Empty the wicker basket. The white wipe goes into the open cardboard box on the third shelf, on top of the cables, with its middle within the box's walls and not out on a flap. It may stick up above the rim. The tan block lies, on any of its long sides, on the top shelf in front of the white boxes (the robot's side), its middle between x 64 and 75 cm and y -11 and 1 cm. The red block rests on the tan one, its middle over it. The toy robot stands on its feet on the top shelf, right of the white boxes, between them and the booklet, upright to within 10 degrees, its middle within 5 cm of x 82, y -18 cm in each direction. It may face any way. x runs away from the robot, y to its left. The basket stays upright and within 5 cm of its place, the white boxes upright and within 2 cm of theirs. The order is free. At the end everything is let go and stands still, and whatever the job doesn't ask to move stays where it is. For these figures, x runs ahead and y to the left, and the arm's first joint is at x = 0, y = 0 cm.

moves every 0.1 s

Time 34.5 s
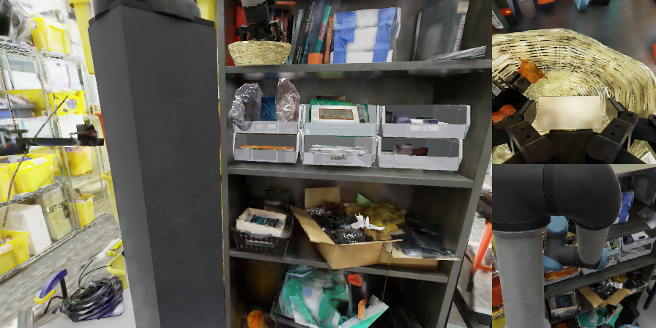C516 R516467479525586544587500450085

R500500500500500500460
R500500500500500500460
hold
R499490499500500500460
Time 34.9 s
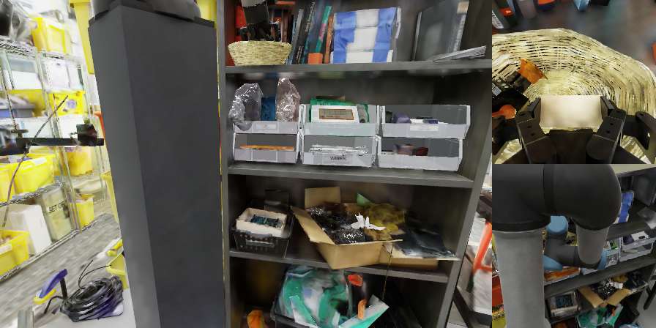C516 R516467479525586544587500450067

R499479498500500500460
R498463496500500500460
R497450495500500500460
R496441492
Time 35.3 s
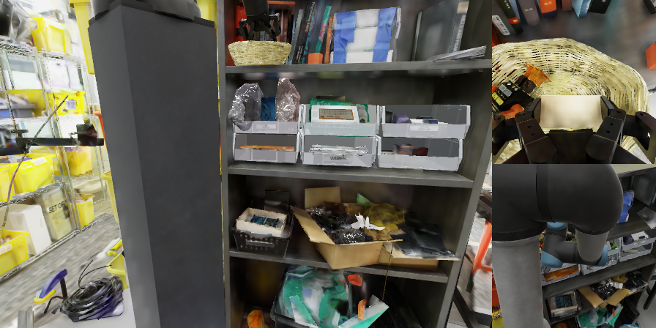C516 R515462478525586544587500450067

R495437490
R496450492
R498465494
R499480496
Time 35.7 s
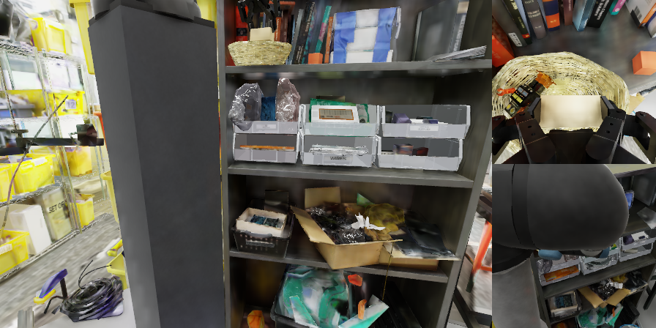C516 R514448477525586544587500450067

R500489498
R501495499
R501497499
R501498499
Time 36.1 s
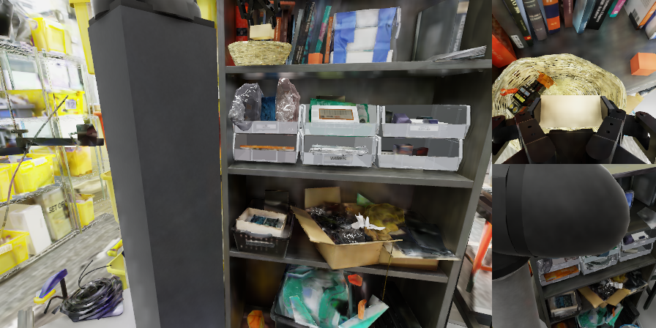C516 R514446476525586544587500450067

hold
hold
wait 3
R515502499500498500490
R529502499500496500490
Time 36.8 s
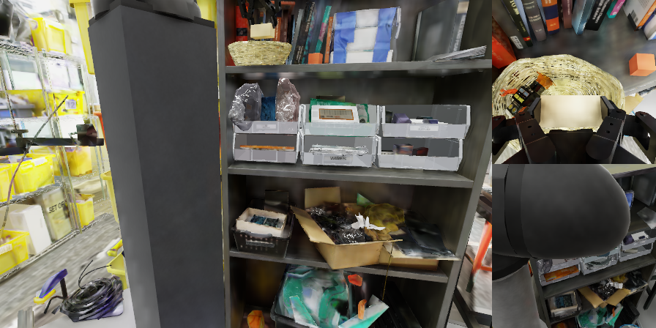C516 R514446476525586544587500450067

R556503498499493500490
R577503497499491500490
R594504496499489500490
R605505495499488500490
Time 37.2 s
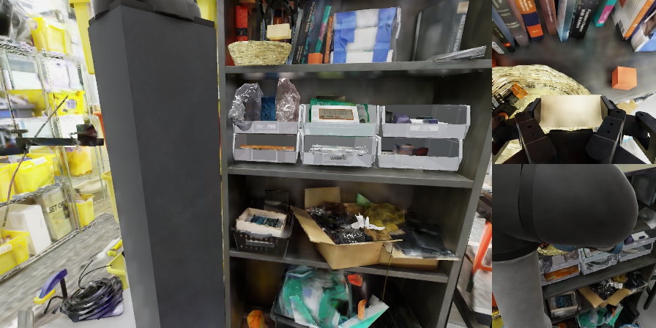C516 R531446475522586545590500457067

R610509494499488500490
R612514493500489500490
R612519493500490500490
R612523493500491500490
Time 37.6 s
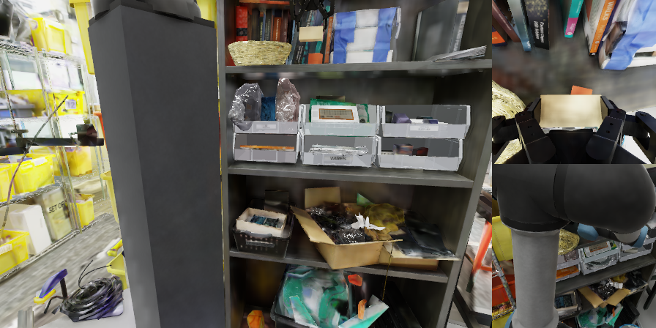C516 R558449473518586547594499466067

R610529494500491500490
R609534494499491500490
R586541496499493501490
R565548499499495501490
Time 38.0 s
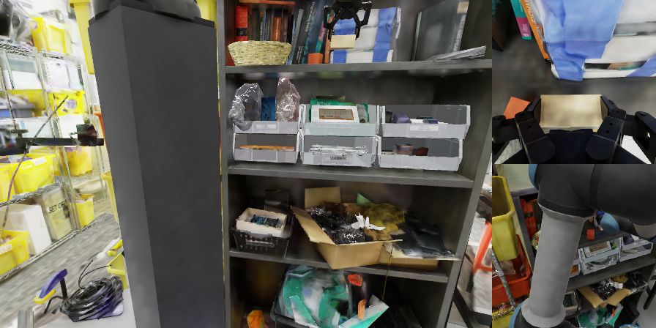C516 R583456472514587548596499472067

R540544500500497501490
R522538501
R511526501
R505517501
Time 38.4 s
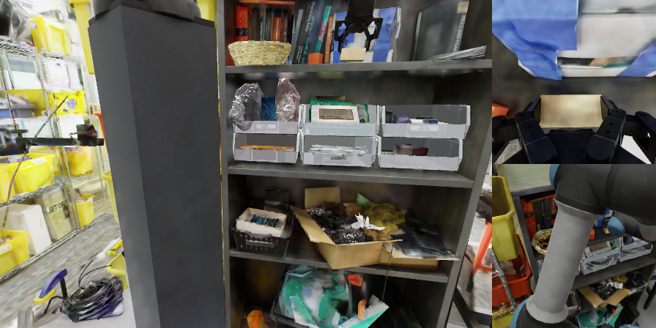C516 R590464472513587548597500474067

R503510501
R501506501
R501503501
R501502501
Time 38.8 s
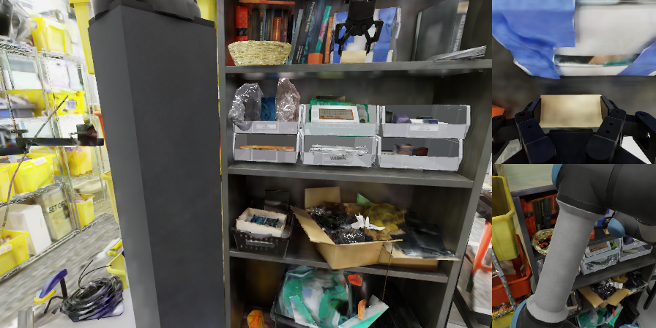C516 R591466472513587548597500474067

R500502500
R500501500
hold
hold
hold
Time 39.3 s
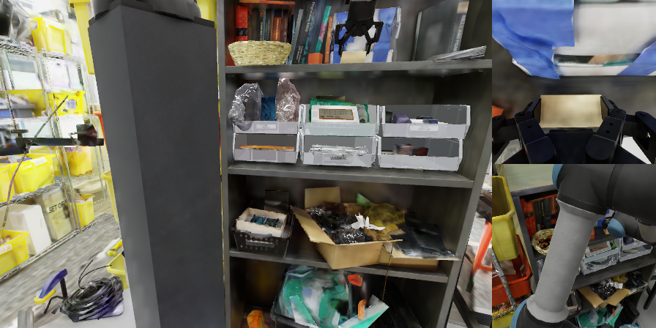C516 R591467472513587548597500474067

R500500500500500500518
R500500500500500500518
R500500500500500500518
R500500500500500500518
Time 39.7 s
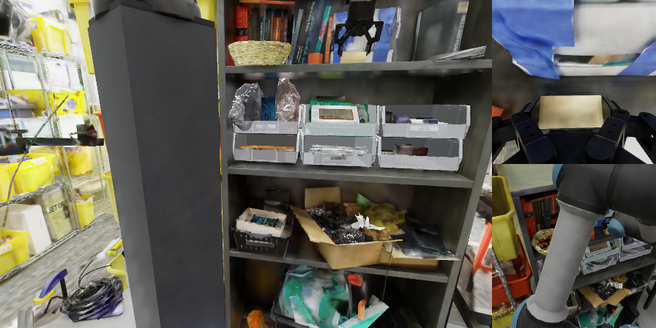C516 R591467472513587548597500474079

R498490494500500500512
R497480489
R483467483501504499500
R469458479502507498500
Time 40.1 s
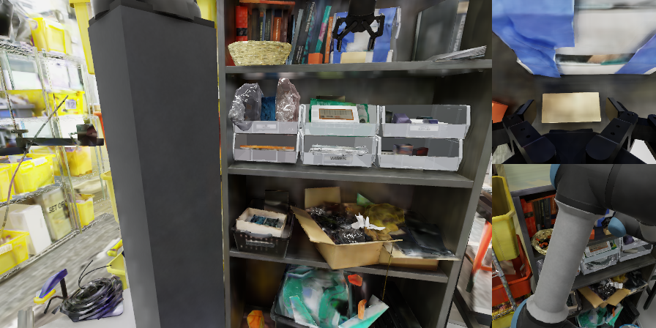C516 R590463470513587548596500474085

R448463483505513497500
R431471489507518496500
R419480495508522495500
R412486500509524495500
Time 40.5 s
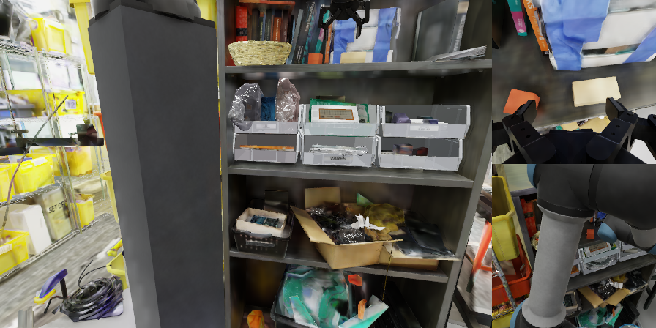C516 R575456467523584550592498461085

R418490502508522495500
R427493503508520496500
R448495502506514497500
R466496501504509498500
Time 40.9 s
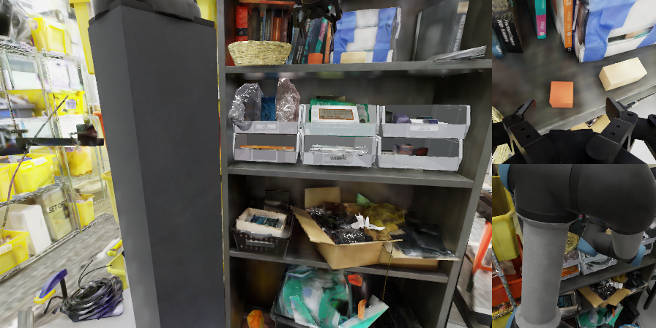C516 R558454468534580550584498446085

R480497500502505499500
R489498500
R494499500
R496499500
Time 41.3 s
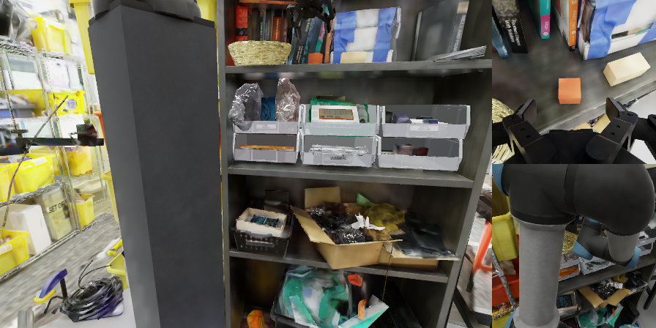C516 R555454468536579550582498443085

R497499500
hold
hold
hold
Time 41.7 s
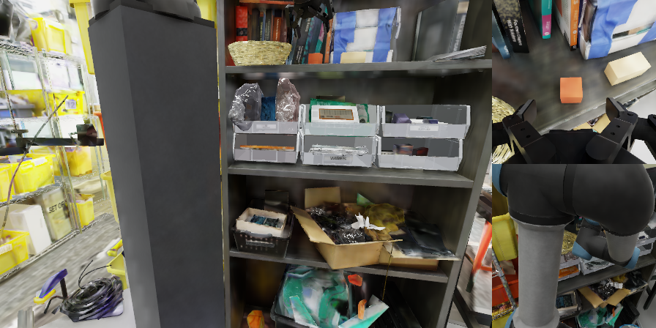C516 R554453468536579550582498443085

hold
hold
R506511507500500500469
R510522514500500501469
R515534521500500501469
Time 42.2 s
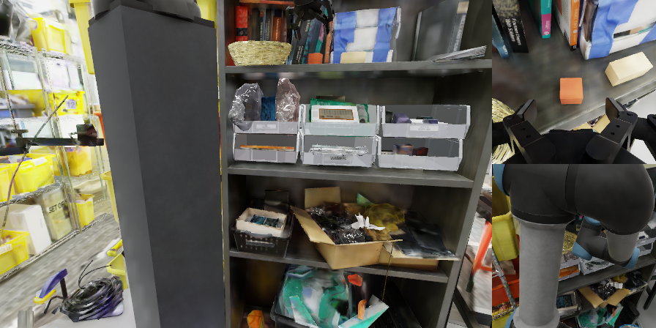C516 R555455470536579550582498443077

R519542526500500502470
R518539524501500501485
R515534521
R511524515
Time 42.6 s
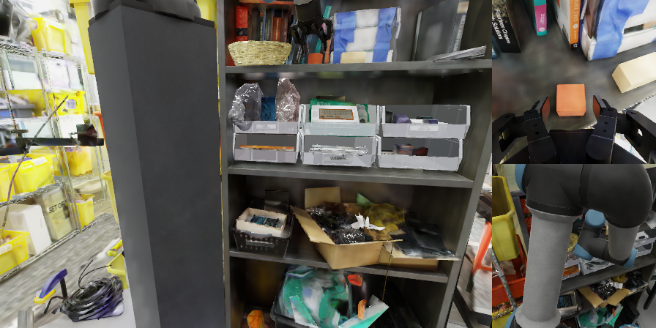C516 R559464475535579550582499443054

R507515510
R504509506
R503505503
R502503502
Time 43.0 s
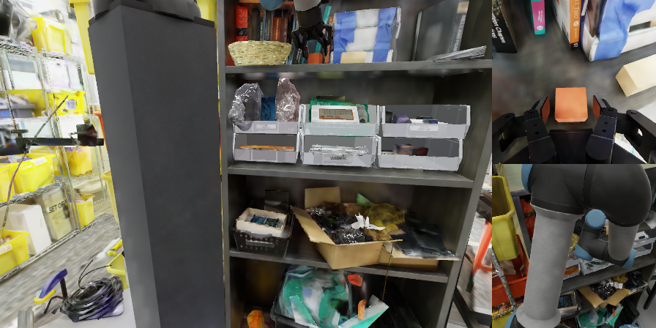C516 R560467477535579550582499443054

R501501501
hold
hold
hold
hold
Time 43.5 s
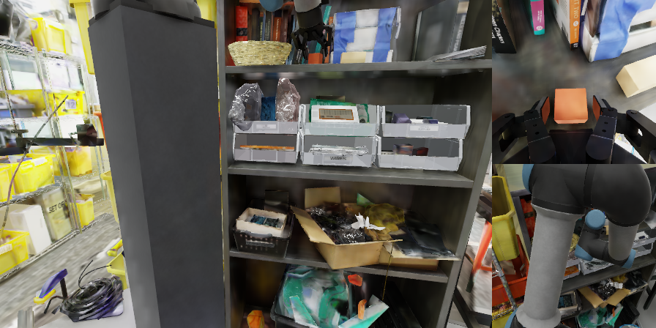C516 R561467477535579550582500443054

R500500500500500501460
R500500500500500501460
R500499500500500501460
hold
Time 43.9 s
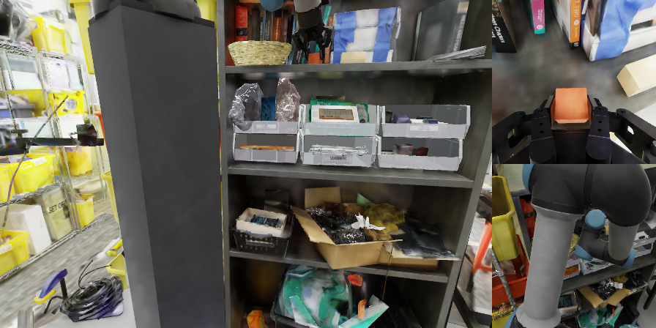C516 R560468477535579550582500443038

R502484499500500500462
R504470499500500500470
R521458496500500499470
R537450493500500499470
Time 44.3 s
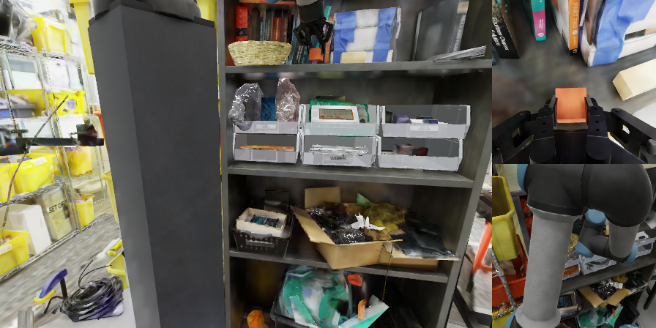C516 R561463477534579550582500443030

R535460493
R528471495
R517483496
R509491498
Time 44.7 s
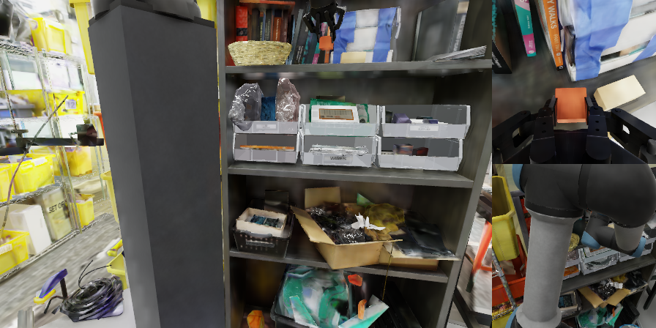C516 R569454475535579550582500443030

R505496499
R503498499
R502499499
hold
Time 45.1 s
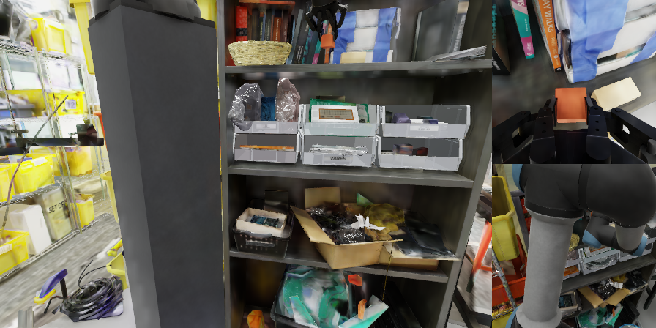C516 R570453475535579550582500443030

hold
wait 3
R511498497500497501490
R522495494499495501490
R543496488499491501490
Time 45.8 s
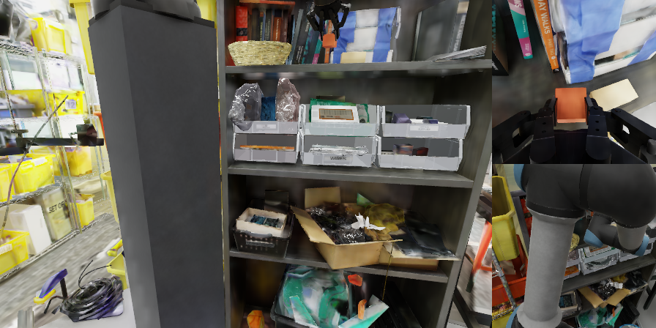C516 R572453474534579551583500445030

R561497483499488501490
R560506485499489501490
R553514488499491501490
R537519493499494501490
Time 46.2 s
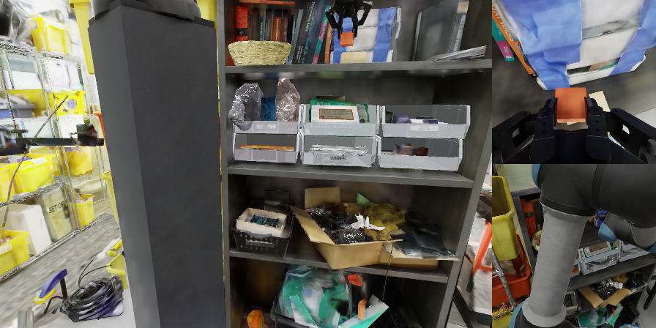C516 R585453471529580553588500452030

R523521497499496501490
R513517499
R506512500
R503508500
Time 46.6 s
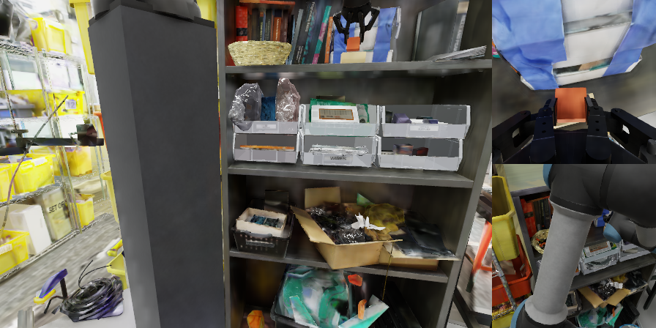C516 R590457470527580553589500455030

R501505500
R500504500
R500503500
R500503500
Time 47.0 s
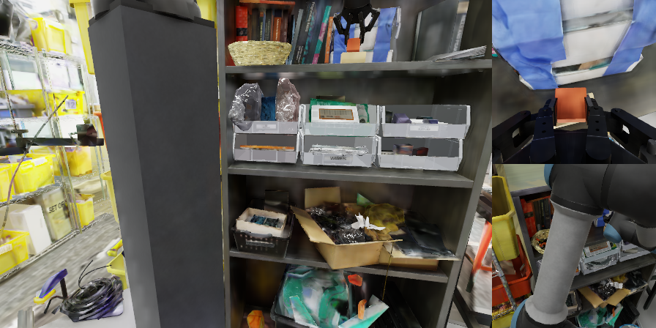C516 R590457470527580553589500455030

R500502500
hold
hold
hold
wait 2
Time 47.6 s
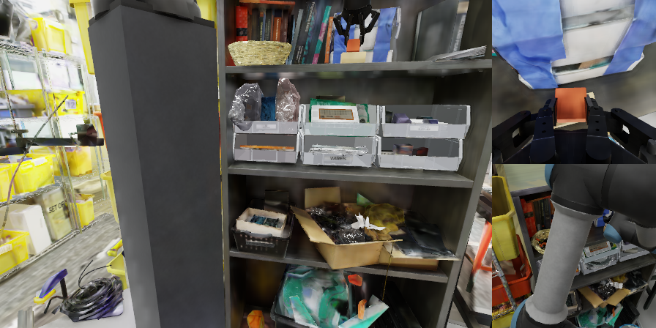C516 R590458470527580553589500455030

R500499500500500500531
R500499500500500500531
R500499500500500500531
R500499500500500500531
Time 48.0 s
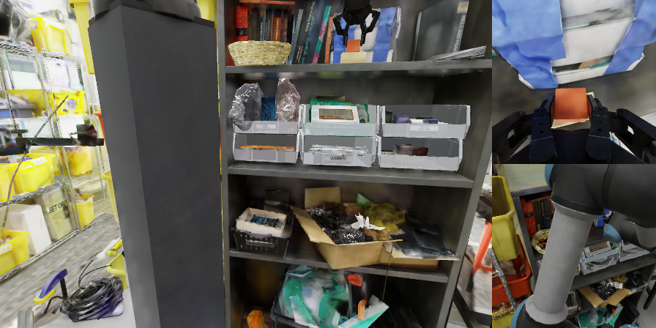C516 R590458470527580553589500455046

R496488490501500500523
R492477480501500499508
R471468474500505503500
R450462470500509508500
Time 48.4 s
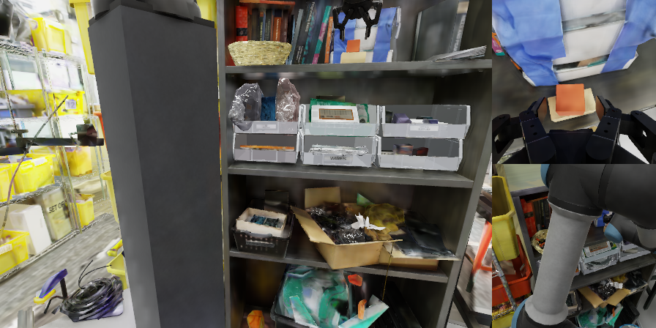C516 R587453467527580553589501454061

R425471481500515514500
R406482492499520519500
R394493503499523522500
R387500511499525524500
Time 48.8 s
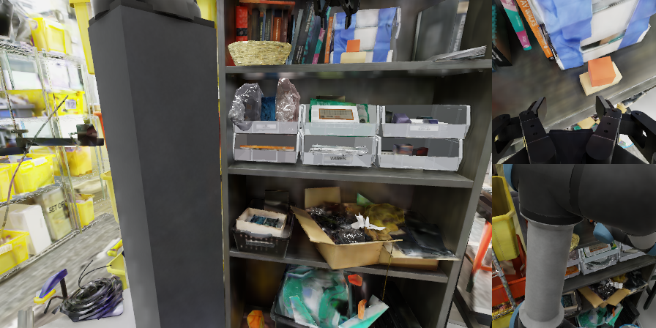C516 R568448464523584550580513441061

R384503518499525524500
R383505523499524523500
R384505529499522521500
R385505534499521520500
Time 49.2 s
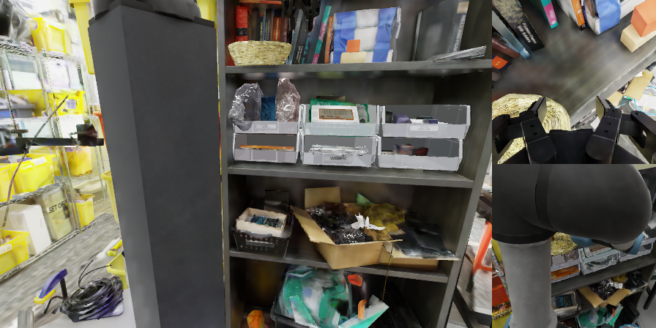C516 R541448471516588546563527427061

R387505537499519518500
R388506539499518518500
R399505536500516515500
R409505532500514514500
